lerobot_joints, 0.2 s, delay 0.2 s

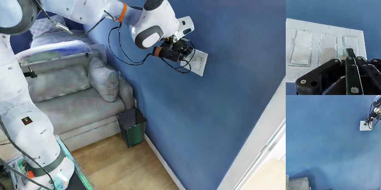R joints 8 2 -22 -115 28 161 -33, 705 -170 412, 72 -4 -70, 5 100 0, 0. Camera 36 -523 658, 59 59 -56, 70 -72 -2
{"j1.pos": 7.7, "j2.pos": 2.4, "j3.pos": -21.6, "j4.pos": -114.8, "j5.pos": 28.0, "j6.pos": 161.0, "j7.pos": -33.1, "grip.pos": 0}

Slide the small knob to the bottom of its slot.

{"j1.pos": 7.0, "j2.pos": 5.8, "j3.pos": -21.9, "j4.pos": -110.4, "j5.pos": 28.8, "j6.pos": 158.6, "j7.pos": -33.5, "grip.pos": 0}
